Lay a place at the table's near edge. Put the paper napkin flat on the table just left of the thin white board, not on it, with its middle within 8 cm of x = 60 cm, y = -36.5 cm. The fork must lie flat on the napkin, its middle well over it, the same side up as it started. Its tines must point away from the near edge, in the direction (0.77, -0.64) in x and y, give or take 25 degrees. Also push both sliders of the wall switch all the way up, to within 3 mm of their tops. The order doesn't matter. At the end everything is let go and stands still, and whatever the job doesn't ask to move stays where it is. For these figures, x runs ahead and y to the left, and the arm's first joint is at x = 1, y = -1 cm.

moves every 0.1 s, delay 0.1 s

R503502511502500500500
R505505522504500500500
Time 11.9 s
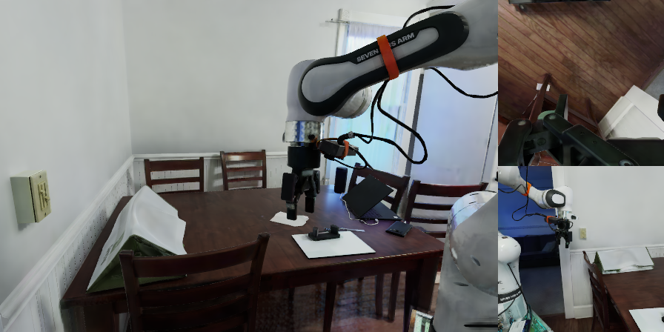C513 R532567402500599486440488421087e624474339

R511510546507500499500
R515514566510499499500
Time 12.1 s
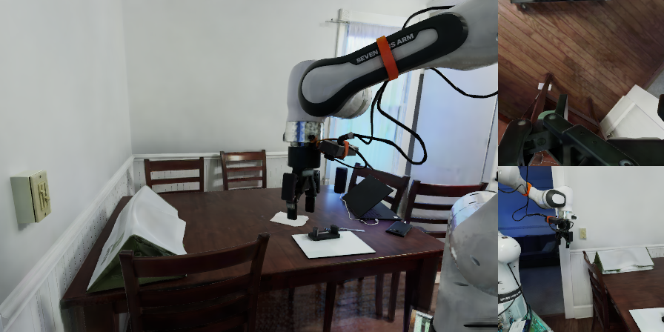C513 R533567405500599487440490421087e623474339

R518518581512499499500
R518519589513498499500
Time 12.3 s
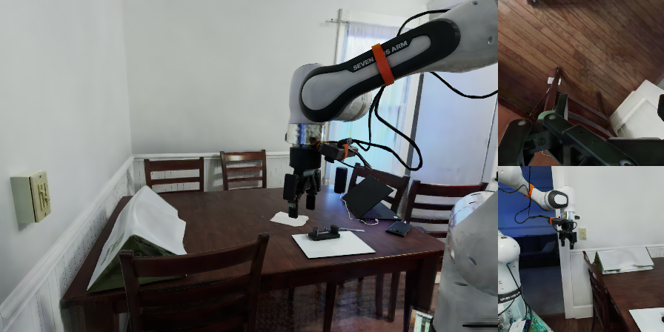C513 R535570414500600493439494421087e621473341

R517519592514498498500
R516519594514498498500
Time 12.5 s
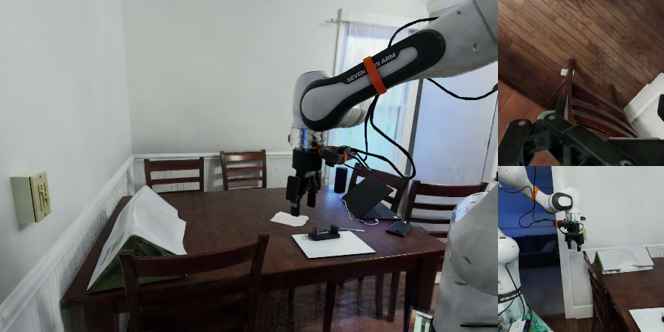C513 R538573426500600499439499421087e618472343

R515520595514498497500
R514522595514497497500
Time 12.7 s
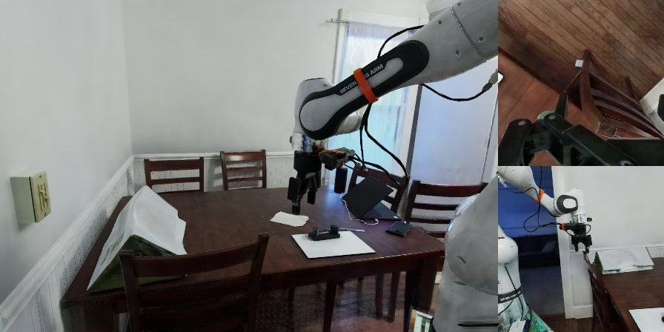C513 R541576438500600507439505421087e613470347

R514523596514497497500
R513524596514497497500
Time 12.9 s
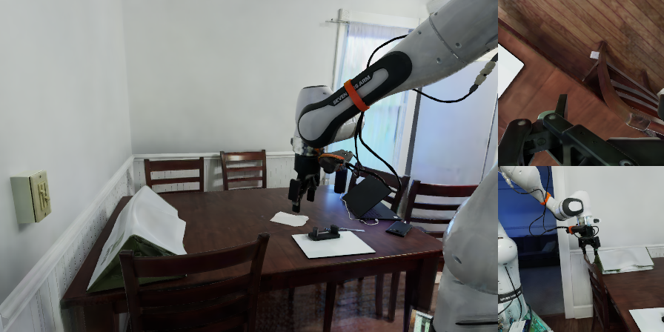C513 R543579451500599514439511421087e607469352

R513525597514498497500
R512526597514498497500
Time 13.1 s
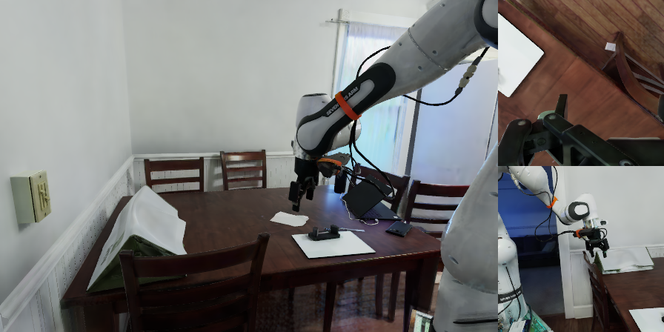C513 R545582464501598521440517422087e601469359

R512528598514498496495
R511529598515497496495
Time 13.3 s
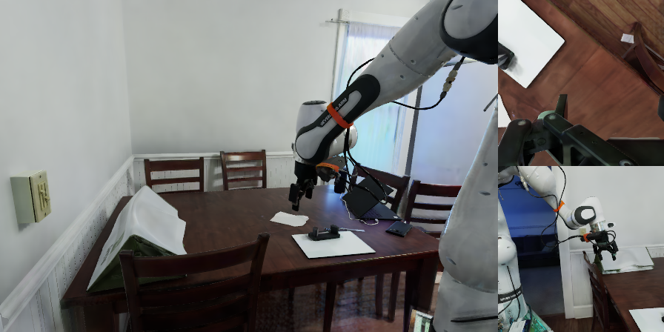C513 R547586476501596527439522424087e595470366

R510530599515497496490
R510531599515497496493
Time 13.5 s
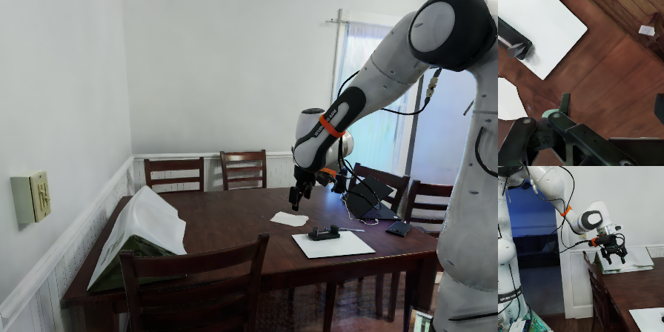C513 R549590489502594534440528425081e589472375

R509532599515497496489
R508532600515498496494
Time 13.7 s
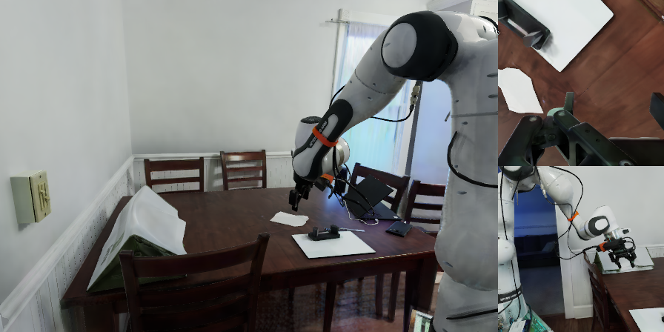C513 R550595502502592540440534427074e583476383

R507533600516498496489
R506534600516497497493
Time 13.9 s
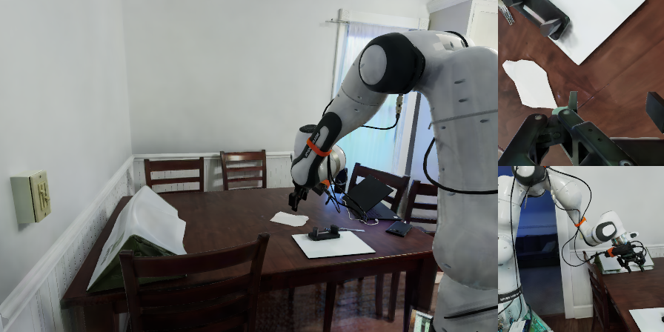C513 R552599514503589546441539430068e578481392

R505536600516497497488
R504537600516498497493
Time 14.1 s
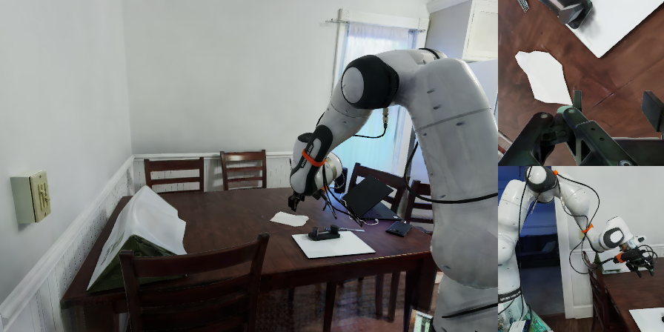C513 R553604526504585553442545432061e573489401

R502537600516498498488
R500537601517499498494
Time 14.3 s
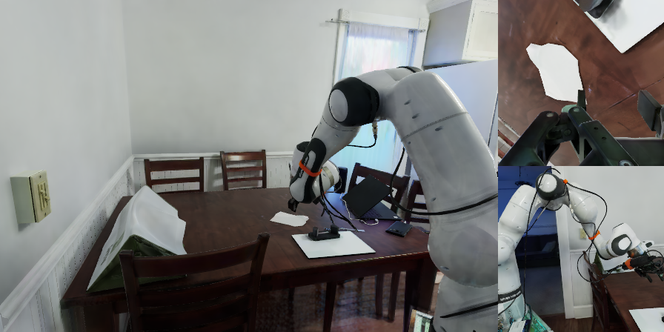C513 R555611542505580559443551435053e569500411

R498535595516499499490
R497532590516499499495
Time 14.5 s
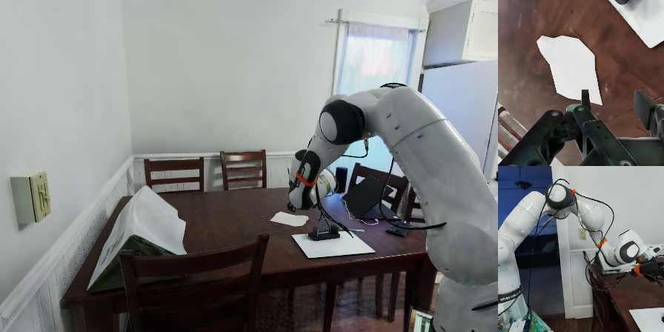C513 R555615551506577563444555438048e568508417

R496526576514499500492
R495520566512499500500
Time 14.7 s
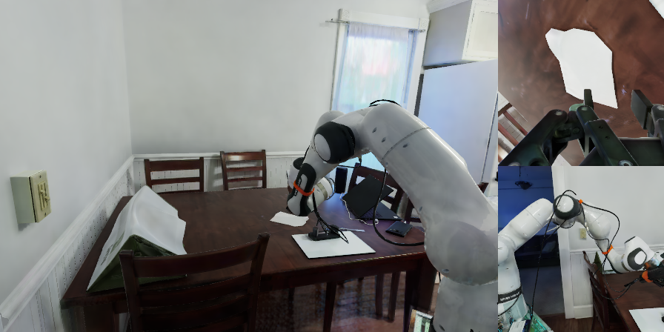C513 R556621561506574567444559441043e567520423

R495511549510499501500
R495504537508499501500
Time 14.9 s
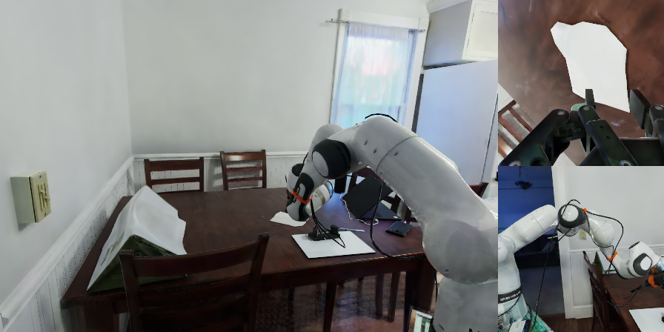C513 R556625568507571570445561443040e567529426

R496498526506499501500
R496495518505500501500
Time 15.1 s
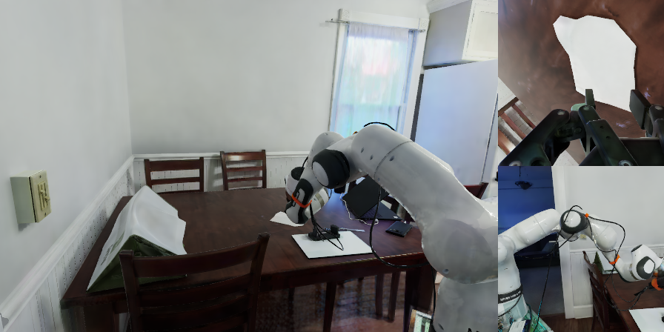C513 R555627572506569572445563444040e568534428

R497494514504500501500
R498494511503500501500
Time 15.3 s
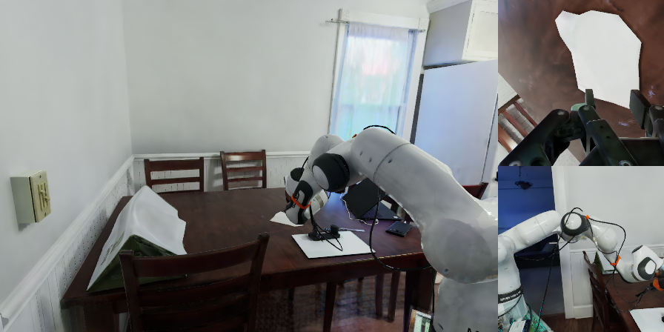C513 R555626574506568573446563445040e569536429

R499495509
R500495508
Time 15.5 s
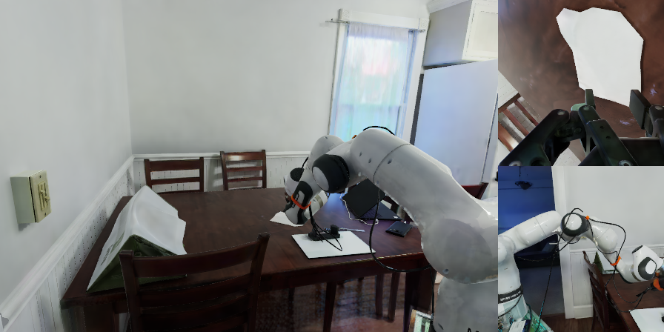C513 R554626575506568573446564445040e569537429

R501497506
R501498504
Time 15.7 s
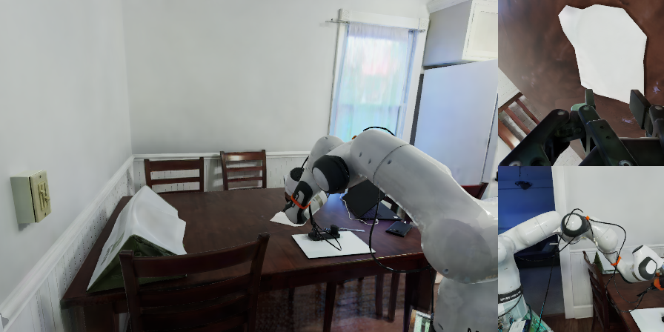C513 R554625576505567574445564446040e569537429

R500500502
hold
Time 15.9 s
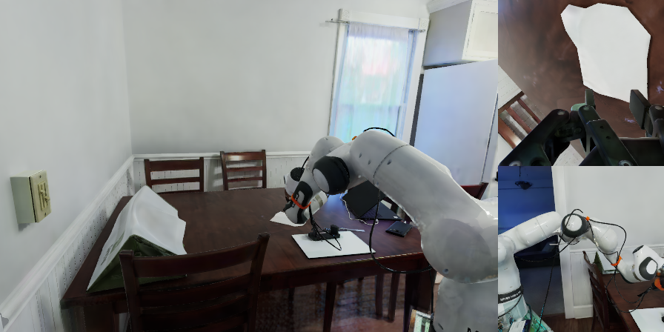C513 R554625576505567574445564447040e569538429

hold
hold
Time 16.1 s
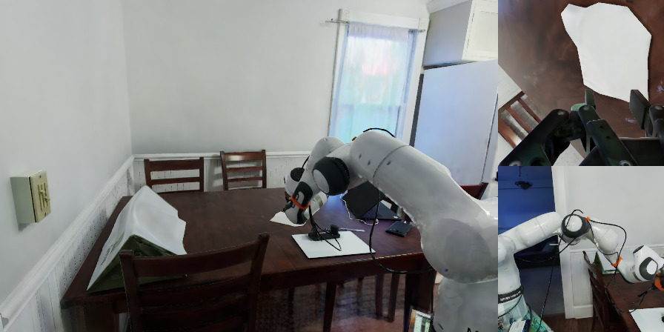C513 R554625576505566575445564447040e569538429

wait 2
R501510501
R502521502
R503536504
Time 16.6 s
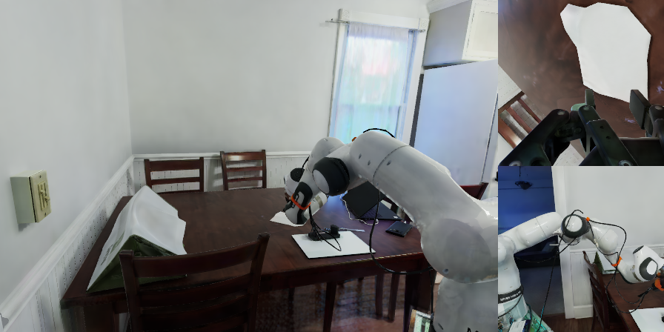C513 R554626576505567574445564447040e569539430

R503546506
R501543506
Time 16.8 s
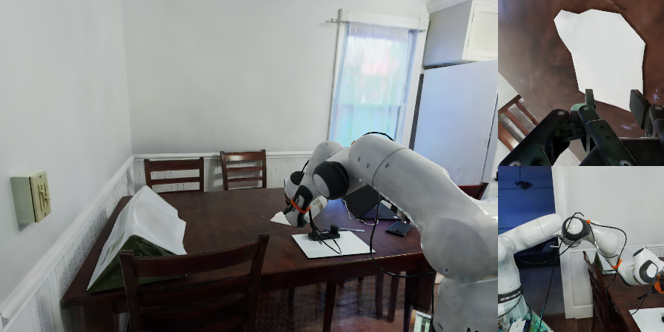C513 R555631576506567574445564446040e570543430

R500537507
R498525507
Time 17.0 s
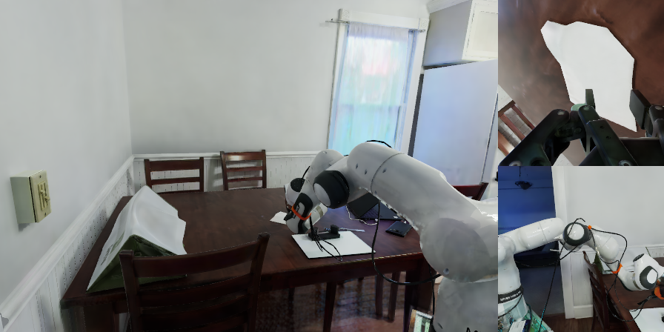C513 R556638576506568574445564446040e570548431

R498516507
R498511506
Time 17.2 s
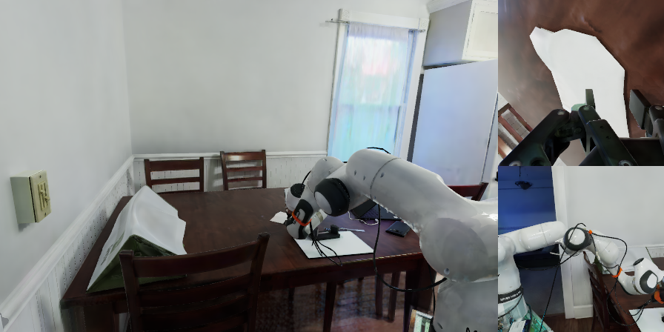C513 R556643577505567574445564446040e571553431

R499509505
R500506504
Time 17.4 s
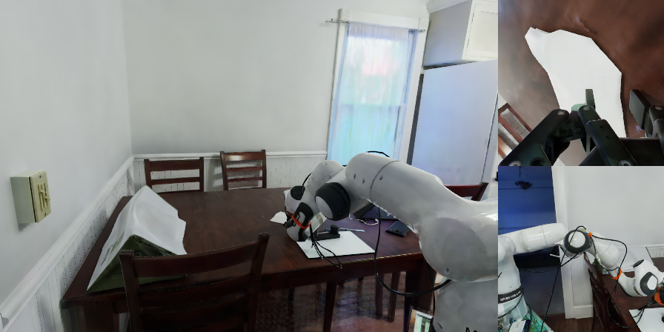C513 R555645577505567574445564446040e572556431

R500503503
R501503502
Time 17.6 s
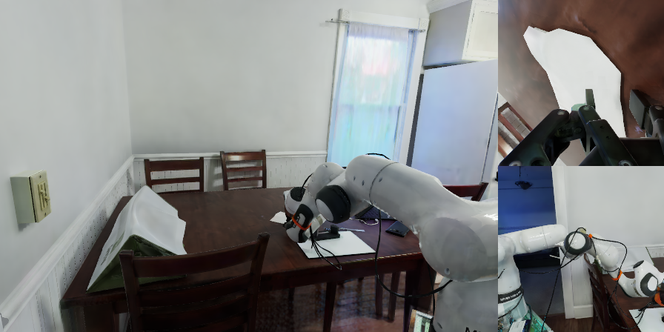C513 R555645578505566575445564447040e572557431

R502503501
R502503500499501500460
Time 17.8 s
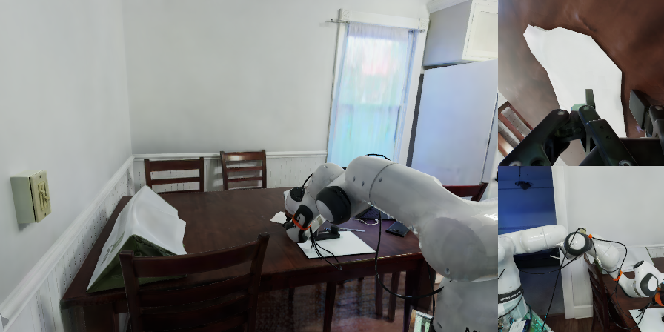C513 R555645578505566575445564447040e572558431

R502503500499501500460
R502503500499501500463
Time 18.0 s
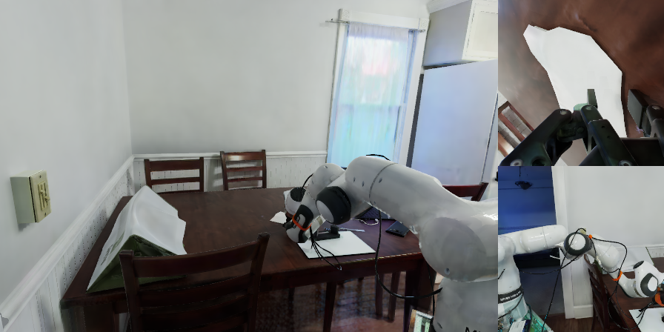C513 R555645578504566575445564447032e572558431

R501501500499501500473
R501500501499501500483
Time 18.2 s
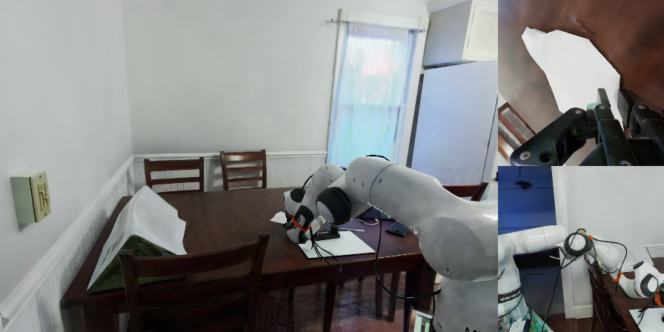C513 R555646578505566575445564447013e573558431

R501499500499501499491
R500499500499500499491
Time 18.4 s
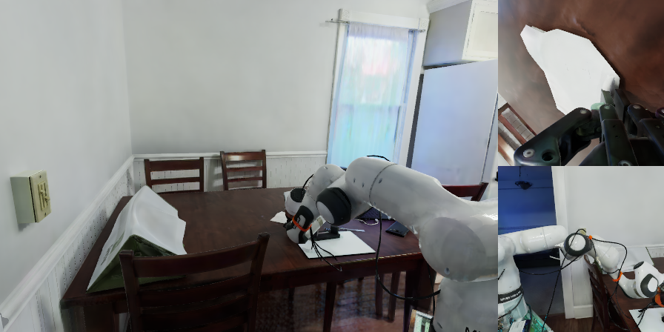C513 R555646578505566575445564447009e573559431

R500500500500500500491
hold
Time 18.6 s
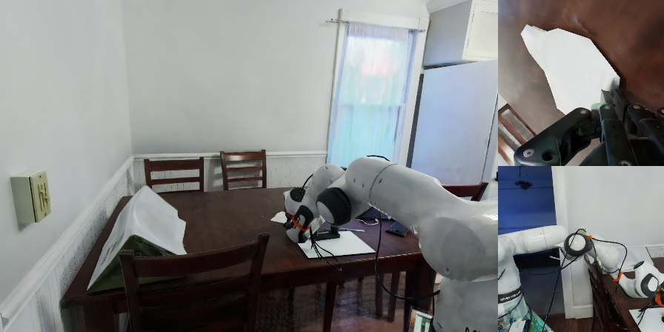C513 R555646578505566575445564447009e573559431

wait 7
R494492496499499500491
R489484492
R477474484496496501491
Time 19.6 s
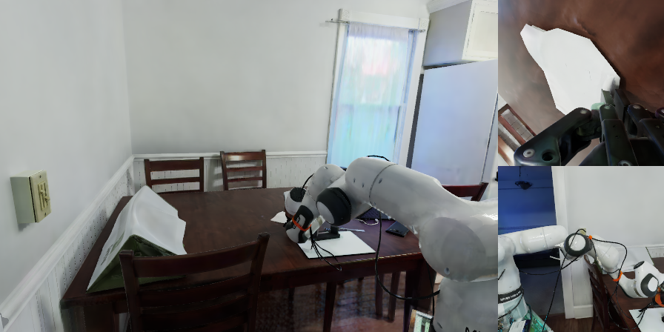C513 R555646578505566575445564447009e573558431

R467465475492494501491
R455469461488491501491
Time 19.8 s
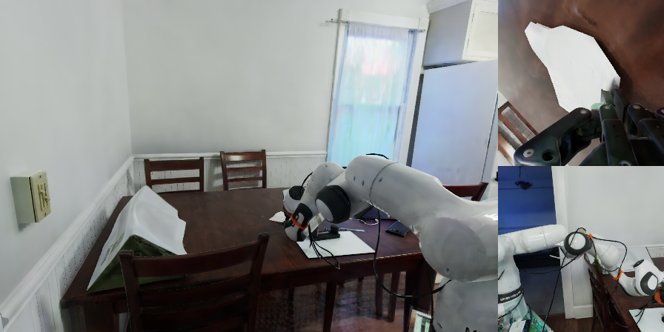C513 R552643578504567574444563446009e572556431

R449475449484489501491
R448486437481488499491
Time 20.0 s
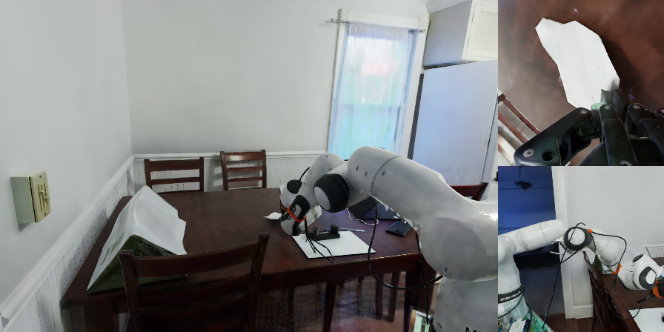C513 R545638575500569572445560442009e570549431

R450494430479487499491
R456497424479487497491
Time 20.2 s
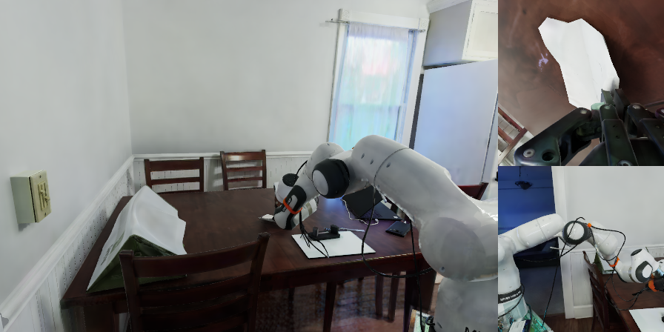C513 R537637569496575566447554435009e569541430

R461498420478487497491
R469497416478488496491
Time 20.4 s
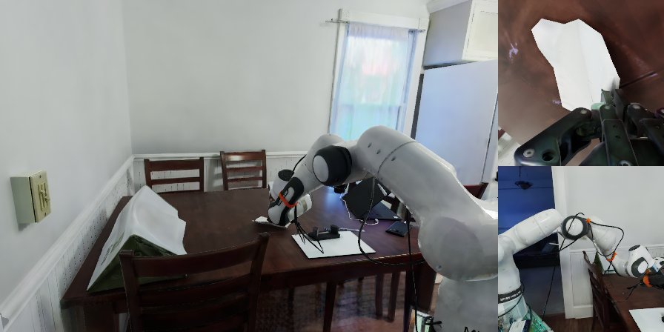C513 R530637560492581559450548428009e569534429

R475496413478488495491
R483494411478489494492
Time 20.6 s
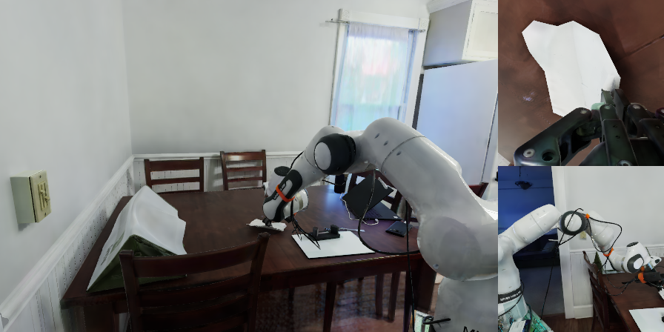C513 R524638551490586550454540421009e569528427

R489494409478490494492
R497495407478491493492
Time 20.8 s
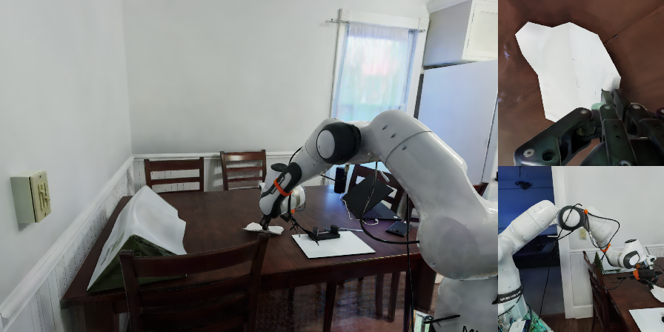C513 R520638540490591540458533416008e570522425

R502497407478493493492
R508503411479494494492
